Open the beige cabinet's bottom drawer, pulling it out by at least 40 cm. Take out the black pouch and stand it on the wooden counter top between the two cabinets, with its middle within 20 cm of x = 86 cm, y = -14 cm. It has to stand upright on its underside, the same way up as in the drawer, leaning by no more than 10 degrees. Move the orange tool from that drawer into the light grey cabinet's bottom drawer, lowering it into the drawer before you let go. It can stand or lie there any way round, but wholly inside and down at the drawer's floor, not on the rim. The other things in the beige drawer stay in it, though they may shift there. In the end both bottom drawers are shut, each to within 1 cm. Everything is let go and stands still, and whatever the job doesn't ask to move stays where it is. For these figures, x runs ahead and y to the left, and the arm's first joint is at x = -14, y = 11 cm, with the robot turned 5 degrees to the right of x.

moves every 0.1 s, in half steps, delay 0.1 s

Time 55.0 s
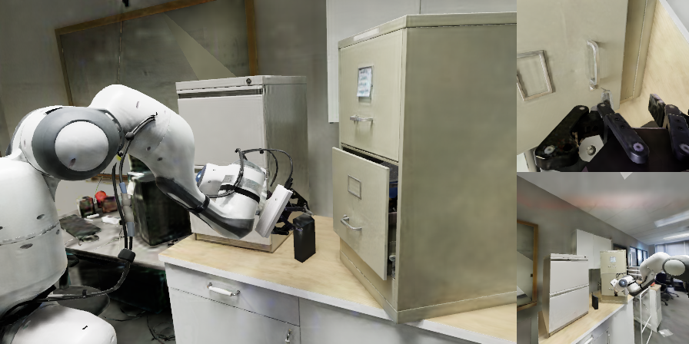C513 R531596487578553533447584492051e421514385

R532460498494490479500
R532460498494490479500
R534460498496490480500
R534458498496490480500
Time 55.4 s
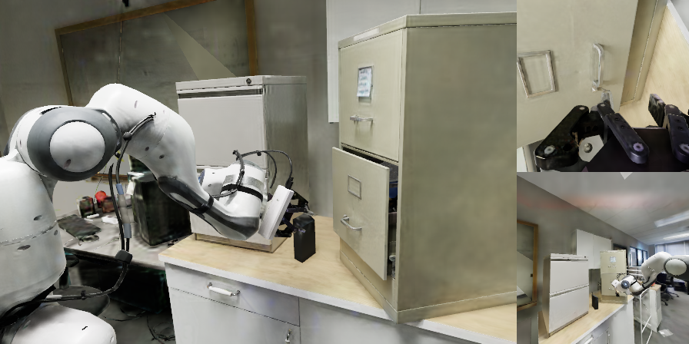C513 R532596484580549535452587486051e421513383

R534458498496492480500
R532458504497494482500
R529460509499496485500
R527460513500498487500
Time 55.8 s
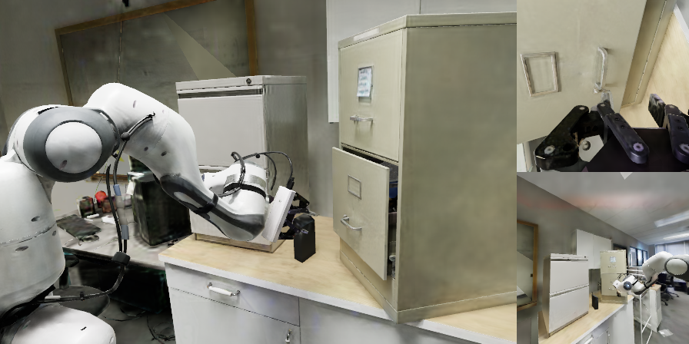C513 R533595482580547537456588483051e421513382

R527462515500498487500
R527462515500498487500
R527462515500498487500
R527462515501500490500
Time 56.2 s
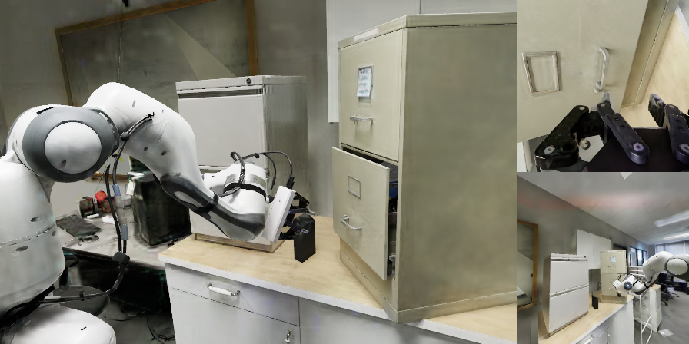C513 R533594482581546537458589482051e421513382

R523472514501500492500
R515484511
R508498509
R504506506
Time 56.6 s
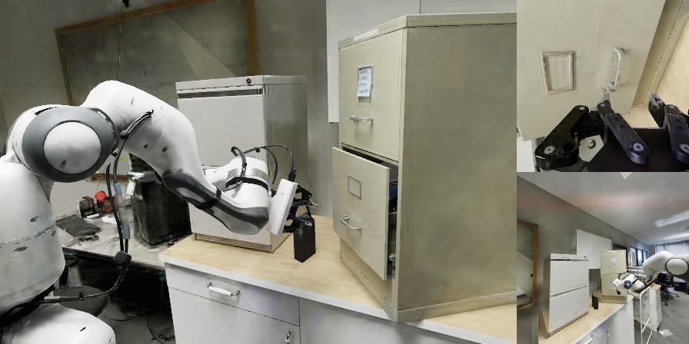C513 R536589483582542538461591483051e421513382

R503510503
R503508503
R504504501
hold
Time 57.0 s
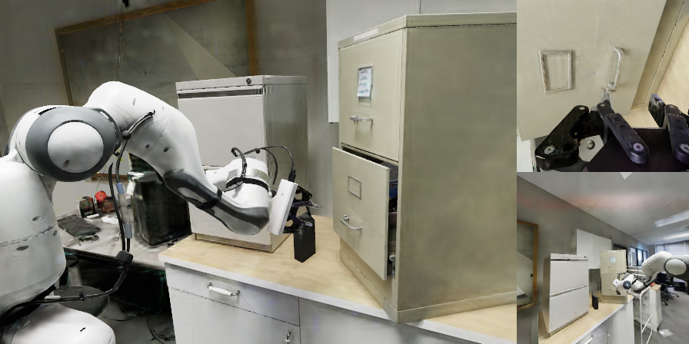C513 R536590483582542538462591482051e421513383

hold
hold
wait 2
R522512509500500500495
R548522520500500500495
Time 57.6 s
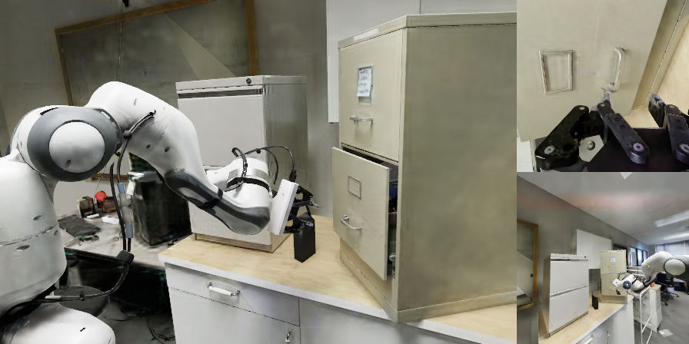C513 R537590484583542537462591482051e422514384

R561530526
R574538536
R581544543
R575540543
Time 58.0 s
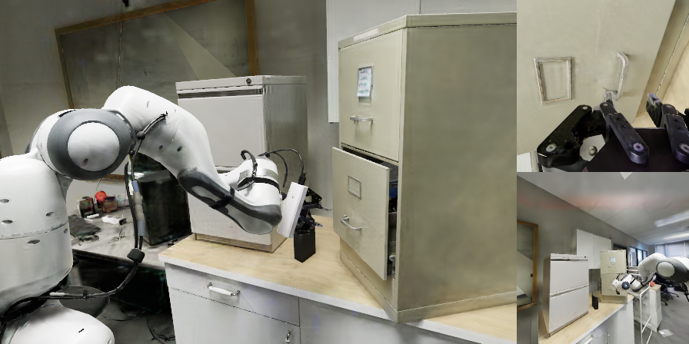C513 R545593486584541536462591483046e426516391

R576540543
R578540546
R570536543
R561532540499494502500
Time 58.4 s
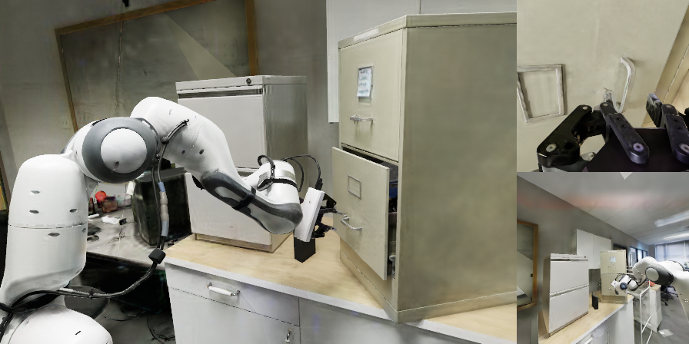C513 R556599490584541536462591483046e433522401

R546526534499494502500
R535520528499494502500
R521510521499496502460
R510504516499496502460
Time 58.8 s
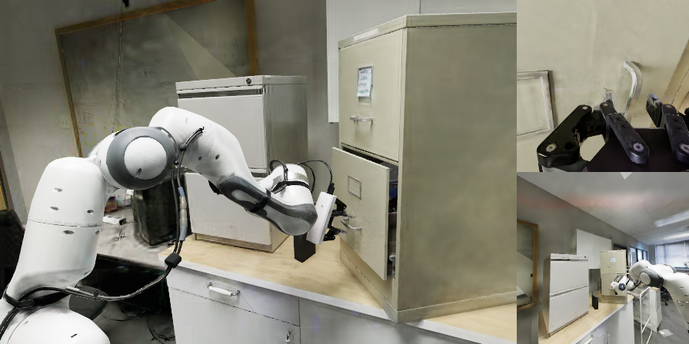C513 R563603493584541536462591483045e438527407

R501500511499496504460
R498500508501496504465
R496500505501496504474
R501492504502498501483
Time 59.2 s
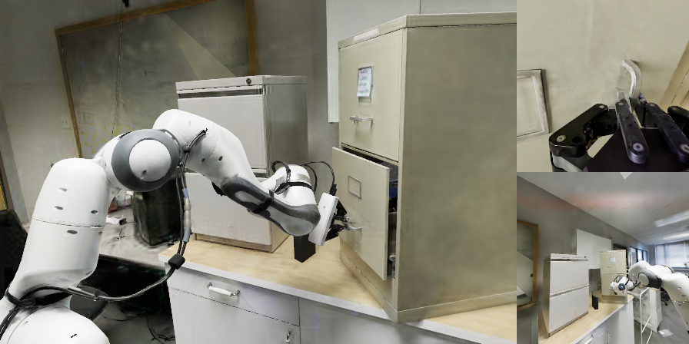C513 R564604495583542537461591483015e439528408

R503488505500498500487
R503488505498498499487
R503488505499498497487
R503488505
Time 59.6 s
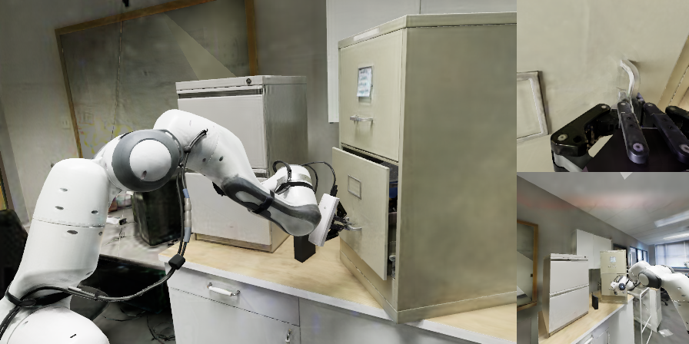C513 R563605495582543537460590484013e439528408

R503488505
R503488505
R503488505
R491488503
R479488502
R455488496
R431490493
R401490487
R373490483
R365490482
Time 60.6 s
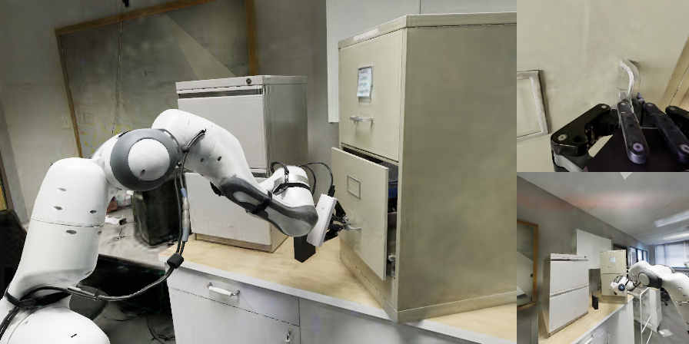C513 R562605494584541536462591484013e438527408

R349490479499494504490
R339492478499492504490
R361490483499492502490
R355492481499492502490
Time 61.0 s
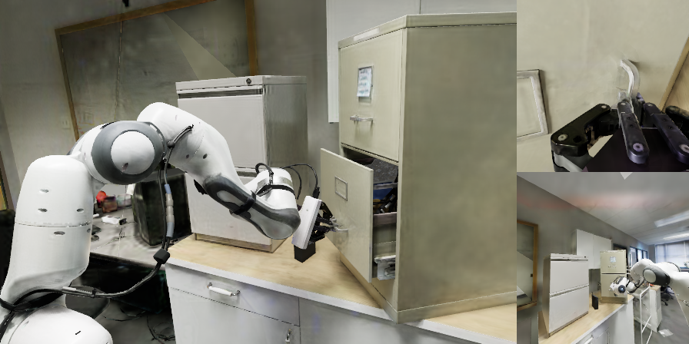C513 R552605492584542535462591484013e432522403

R373490485499494502490
R363492481497494501490
R353492480497494501490
R341492479498494499490
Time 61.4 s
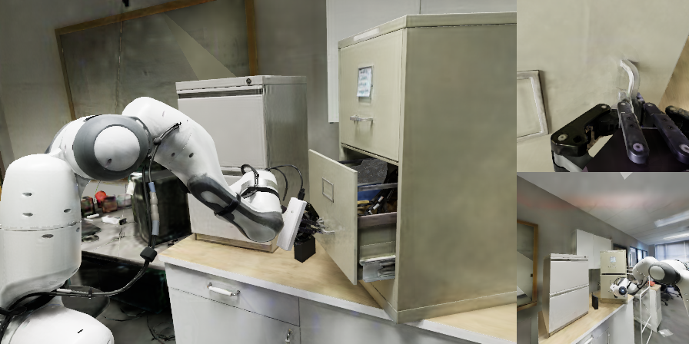C513 R542605491584542535461591484013e428518397

R361492481500494500490
R377492484499492502490
R373492485499492502490
R363492481498494499490
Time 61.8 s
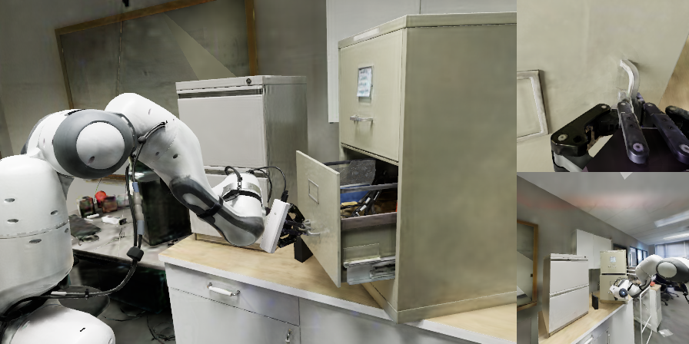C513 R531605489584542535461591484013e423515391

R347492479498494499490
R357492482498492499490
R349492479500492500490
R343492479500492500490
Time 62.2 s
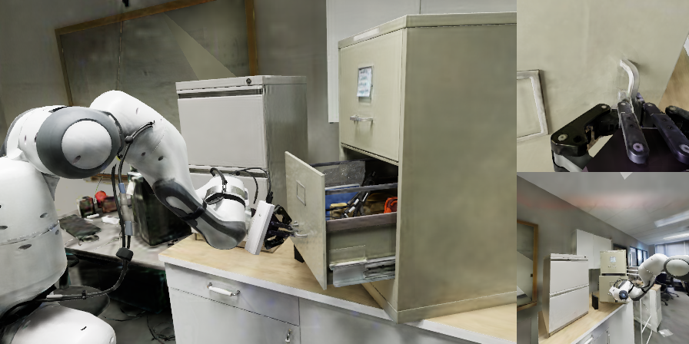C513 R521604487584542534461591484013e419513385

R337494477500492500490
R359494482500490500490
R383494486500490500490
R379494484498490499490
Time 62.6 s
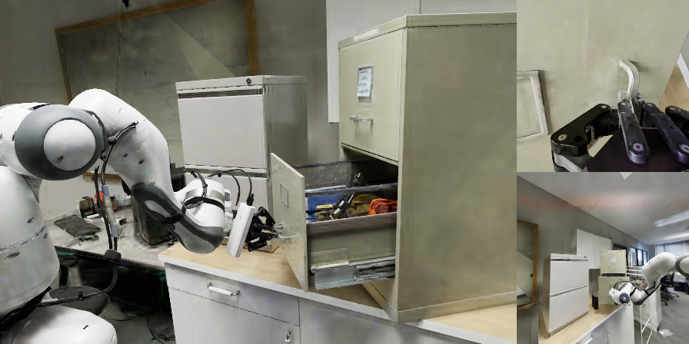C513 R509604485584542534461591485013e415512379

R371494484498492499490
R381494485499492497490
R383494486499490497490
R385494486499490497490
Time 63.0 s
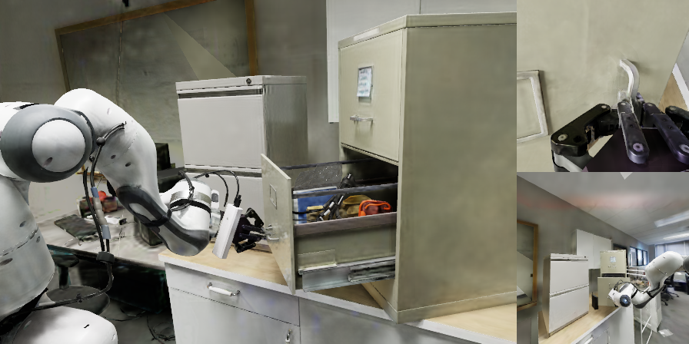C513 R501604484584543534460590485013e413511374

R401494489499490497490
R413494491499490497490
R427494493499490497527
R437494494499490497527
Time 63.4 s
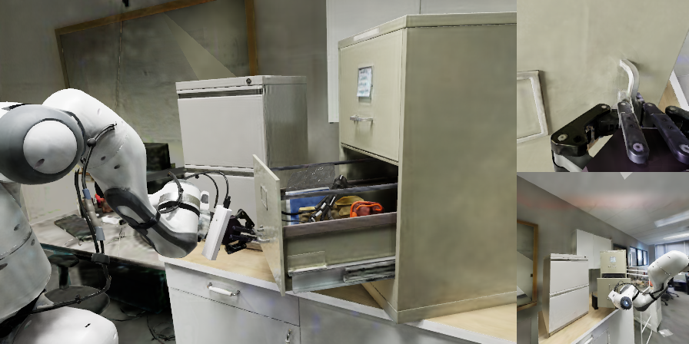C513 R496604483584543534460590485013e411511371

R440494496499490497527
R457506482498496499519
R479522466497502501511
R495528463497506503500
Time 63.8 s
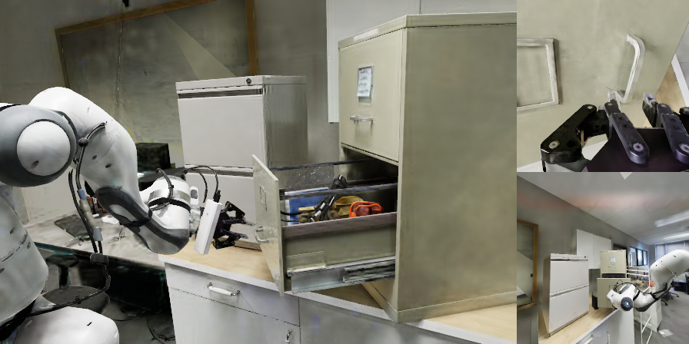C513 R488600487582541540463591483039e409511367

R500524473497506503500
R504514487
R506506496
R506500502
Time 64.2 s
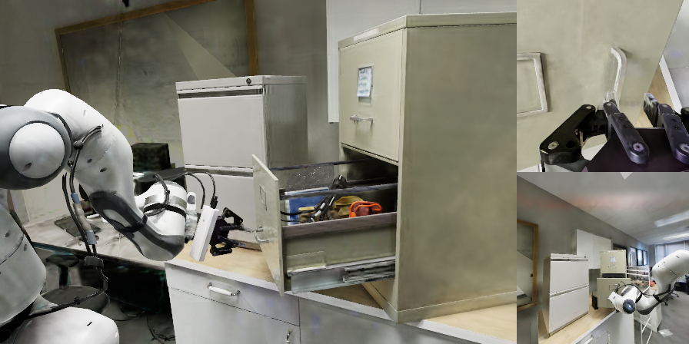C513 R487604482582542538462591482040e408511365

R505500504
R505500504
R504500506
R489492501
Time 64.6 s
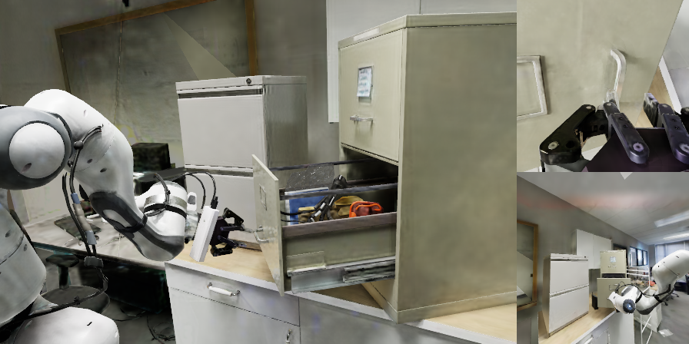C513 R487604482583543537461591482040e408511365

R478488497
R470484495
R464482493
R466484489
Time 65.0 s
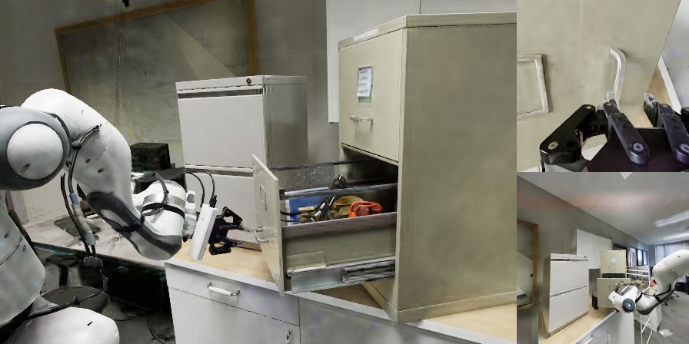C513 R486603482582543537460590483040e408511364

R469486486
R471488485
R473490485
R473490487
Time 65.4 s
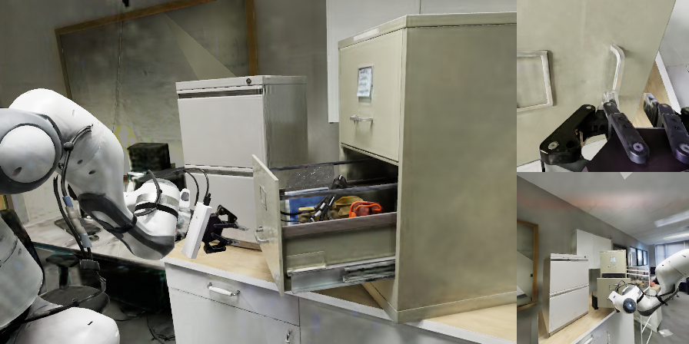C513 R483601481582543537460590483040e407512361

R478490491
R482492492
R487494494
R489498494
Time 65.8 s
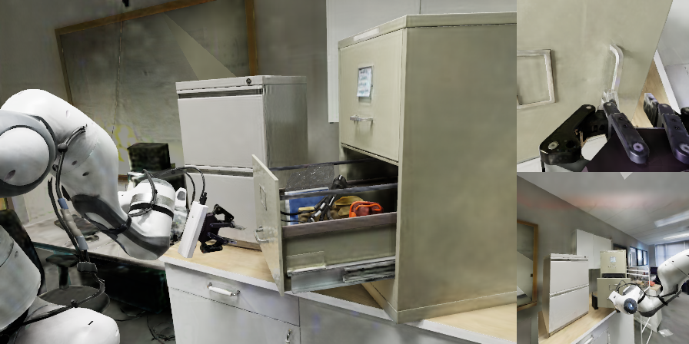C513 R481600480582543537460590483040e406512358

R490498497
R490498497
R492498498
R494498498
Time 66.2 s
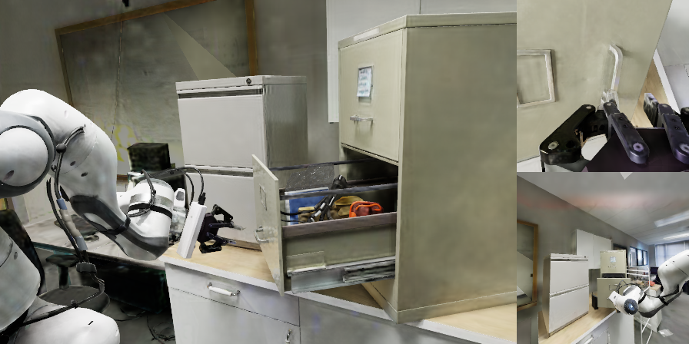C513 R480600480582543537461590482040e406512358

R496498499
hold
hold
hold
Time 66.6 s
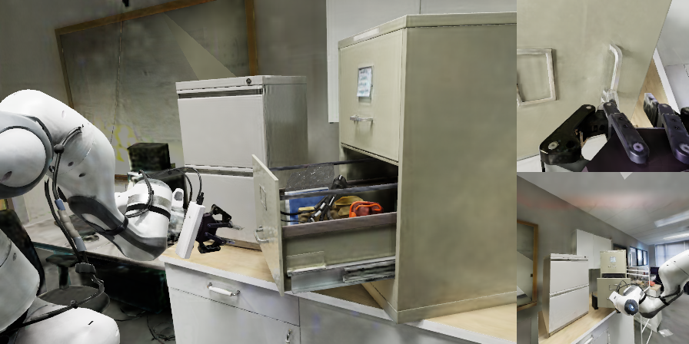C513 R479600479582543537461590482040e405512357

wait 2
R473492498
R446482493
R421472490
R415468509501492498500
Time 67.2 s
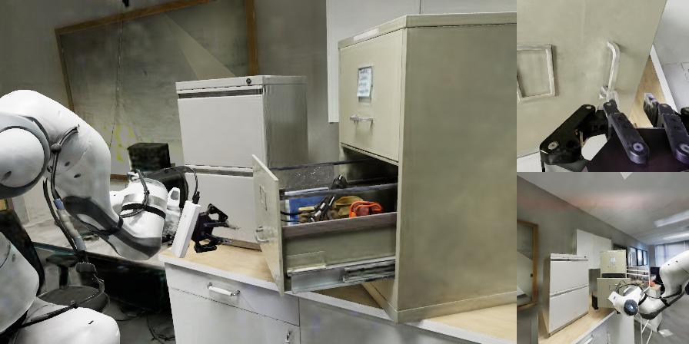C513 R475599479582543537461590482040e405512356

R420466527503488499500
R442474532503488499500
R459480550501488498510
R469484570500484500510
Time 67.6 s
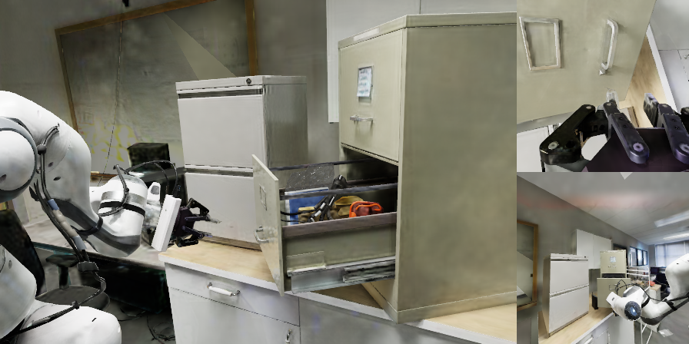C513 R463595482581542542462591481041e403513351

R471484591500482500508
R480492582499484502500
R478498594499482502507
R477500604499480502507
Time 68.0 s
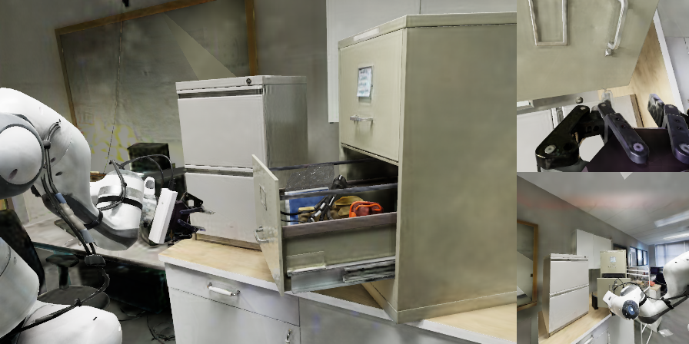C513 R458591490578542547464591479050e404513354

R471496617499476502505
R480500596499480502500
R478500600499480502506
R477500604500478500506
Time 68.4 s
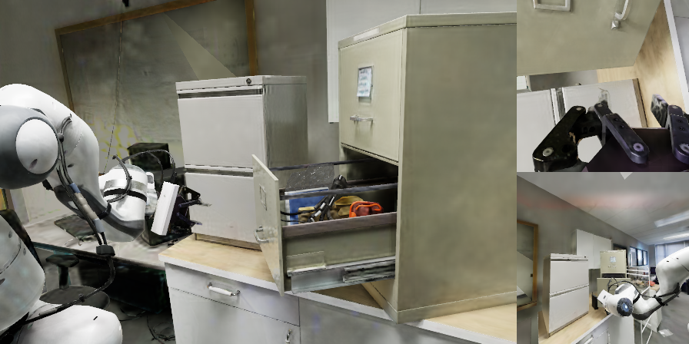C513 R454590500574542553466591476056e405511361

R472496615500476500506
R480500596500480500500
R479502598497480501506
R475502603497478501506
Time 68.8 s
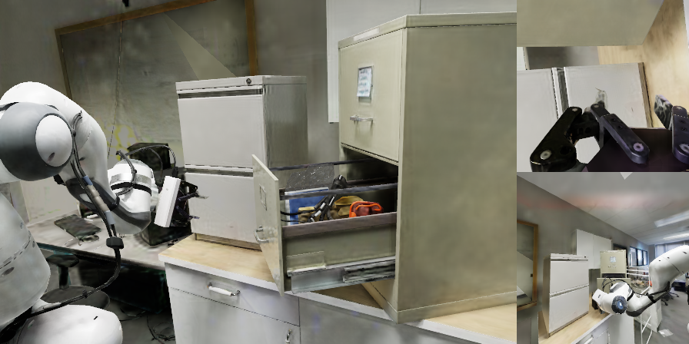C513 R451588511570541559468591473063e406511369

R472500615499474502506
R478504596499480502500
R479506598499480502507
R475506603497478501506
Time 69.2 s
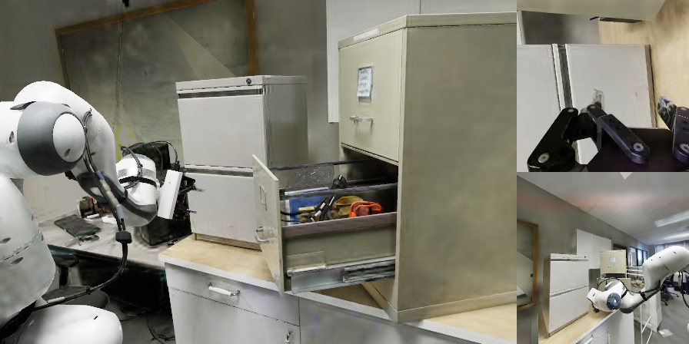C513 R447586522564542564470591470070e407511376

R472502615500474500505
R480504594500480500500
R480506596500480500506
R476508602497478501506
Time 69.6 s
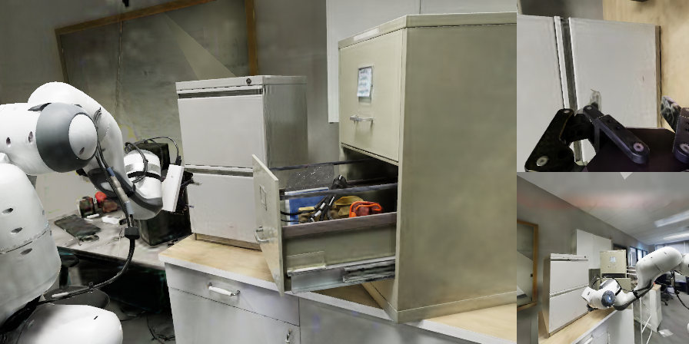C513 R443584533559542569473591468076e408512384

R472506609497476501505
R478508594499480502500
R483510587499482502506
R486512577499482502506
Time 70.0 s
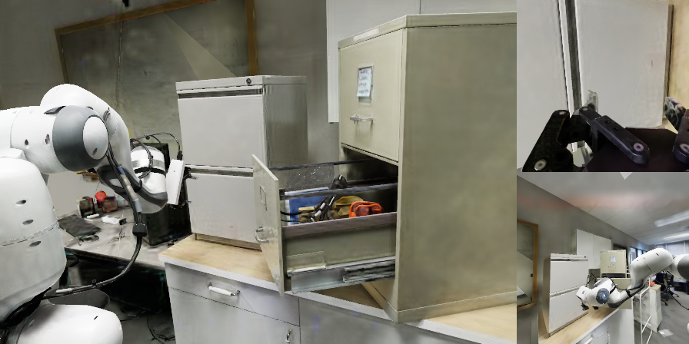C513 R439583544553542574476591466082e409514391

R488512572499482502505
R490512564498484499500
R494514557498486499500
R496516551497488501500
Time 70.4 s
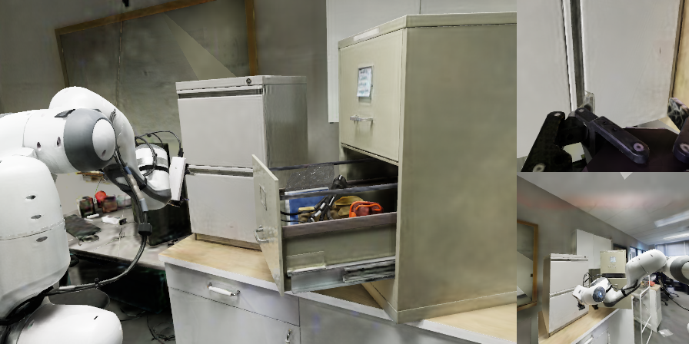C513 R436582551549542577478591465088e410515396

R498516546499490502500
R497516543499490502500
R497516541499490502500
R497518541499490502500
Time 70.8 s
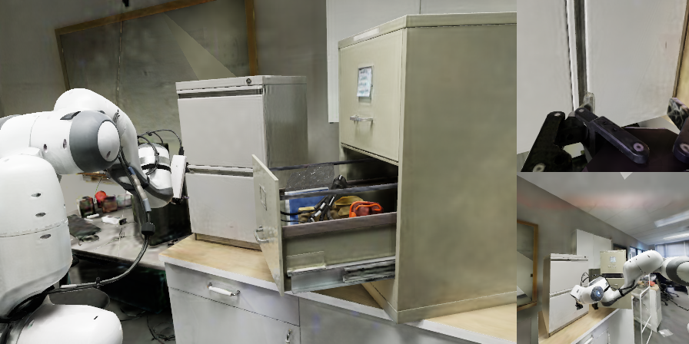C513 R435581555547541578479591464088e410516399

R499518535497490501500
R502520528497492501500
R503520524497494501500
R504520520499494504500
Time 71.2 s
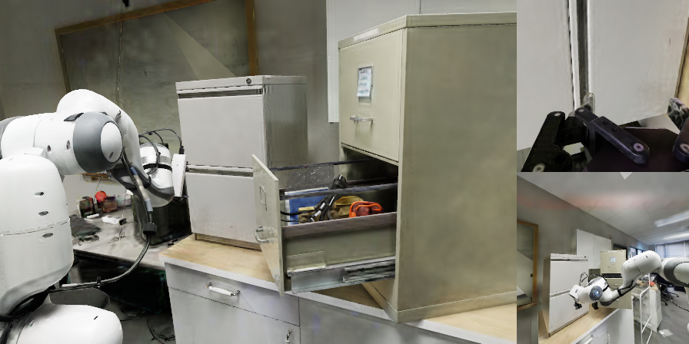C513 R434581557546541579480591464088e410517401

R505520518499494504500
R505520518499494504500
R507518517
R508512513
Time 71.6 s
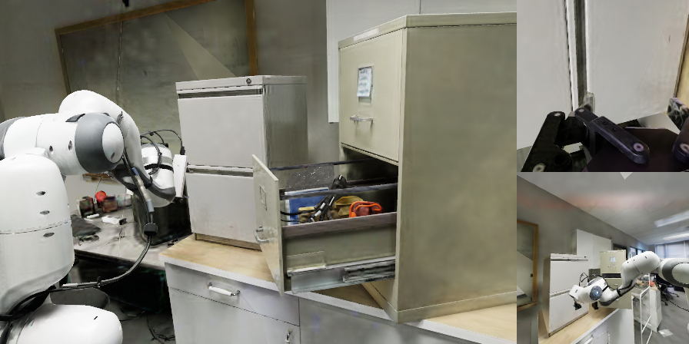C513 R434582558544542579480591463088e411517402

R504506508
hold
R498496499
R497496497
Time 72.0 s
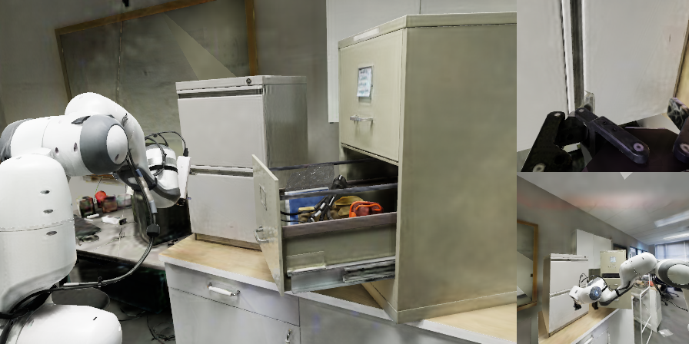C513 R435584560543543580480590462088e411518404

R497496495
R497498495
R497498495
R499498496
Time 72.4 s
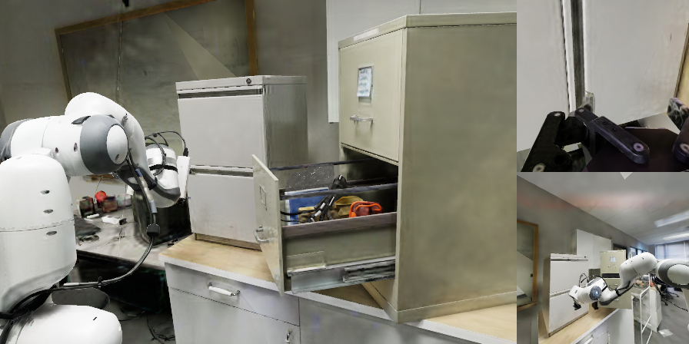C513 R435584560543543580480590462088e411518404

R499498496
R499498496
R502498494
R520502517
R540504540
R549506549
R558514569
